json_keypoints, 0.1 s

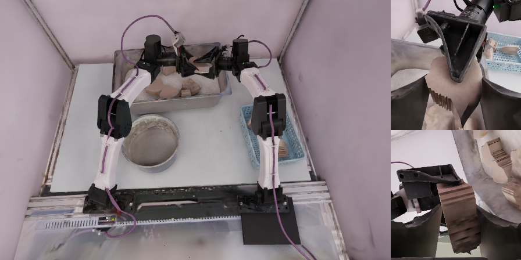R 531 -48 227, 30 92 -25, -30 -15 -94, 49. L 535 -42 231, 15 -99 -8, -97 -16 20, 69. Camera -158 -29 966, 46 -1 -89, -1 -100 1
{"right": {"points": [494.0, -158.7, 256.9, 540.9, -43.0, 259.6, 520.3, -53.7, 194.7]}, "left": {"points": [517.5, 76.2, 240.2, 492.2, -49.3, 239.6, 578.6, -34.8, 222.0]}}

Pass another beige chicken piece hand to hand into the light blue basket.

{"right": {"points": [492.5, -157.1, 256.1, 537.5, -42.2, 252.8, 519.5, -51.4, 198.3]}, "left": {"points": [517.4, 76.2, 240.0, 485.3, -50.4, 240.8, 585.3, -33.6, 220.1]}}
